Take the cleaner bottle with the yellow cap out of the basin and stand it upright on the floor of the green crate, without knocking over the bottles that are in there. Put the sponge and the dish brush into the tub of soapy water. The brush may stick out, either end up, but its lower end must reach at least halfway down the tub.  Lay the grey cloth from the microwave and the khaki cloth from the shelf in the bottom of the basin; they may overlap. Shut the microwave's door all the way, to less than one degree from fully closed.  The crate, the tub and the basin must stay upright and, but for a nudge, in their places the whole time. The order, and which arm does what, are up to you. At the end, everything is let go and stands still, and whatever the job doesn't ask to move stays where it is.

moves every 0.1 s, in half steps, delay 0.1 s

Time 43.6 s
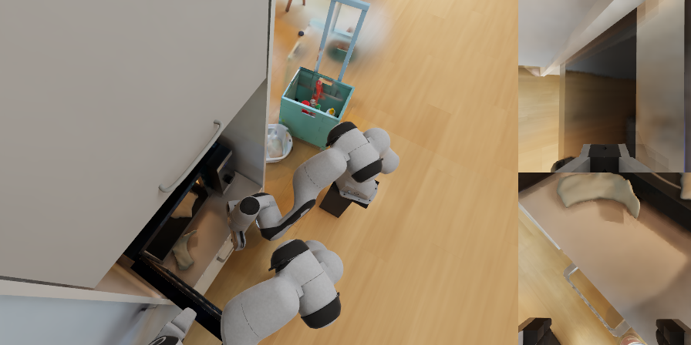C565 R466817326467594491471499596076e580720371 L445770241529583548545444570000e532697268

R350508382489470524500
R360512390485476529500
R375516402482482531500
R384518413480486535500
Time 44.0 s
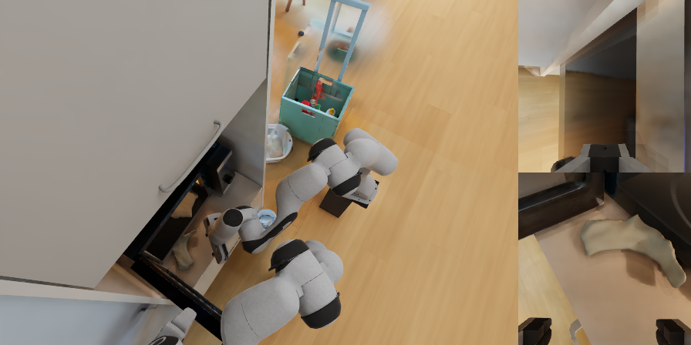C565 R446821312456588483460498591076e567736366 L445770241529583548545444570000e532697268

R407512429482490528500
R427502442484492523500
R453488457488494515500
R474476467491494508500
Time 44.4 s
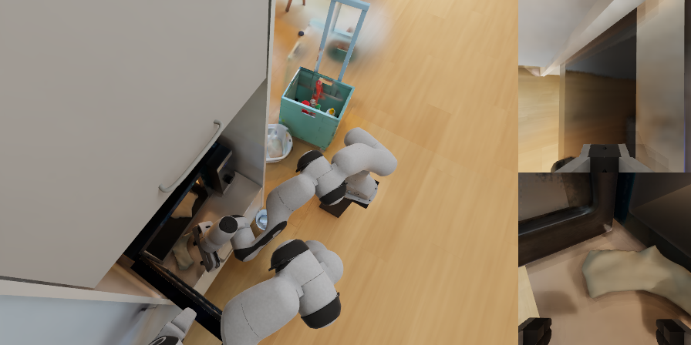C565 R435827306446581477458498591076e561749364 L445770241529583548545444570000e532697268

R485468474493496504500
R492466477492496503500
R496466479494496502500
R497470481494496502500
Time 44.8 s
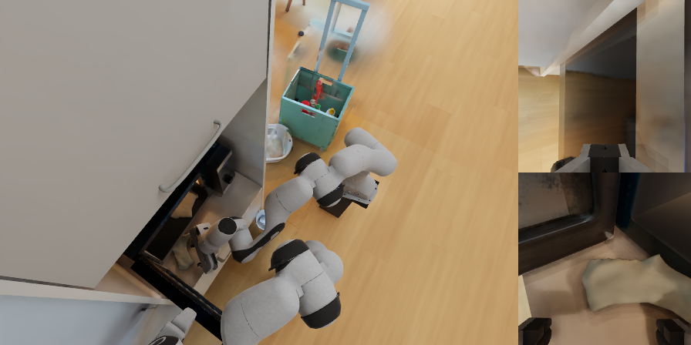C565 R433826305445580476458498591076e559753364 L445770241529583548545444570000e532697268

R499476484
R502486489
R506494494
R505500497
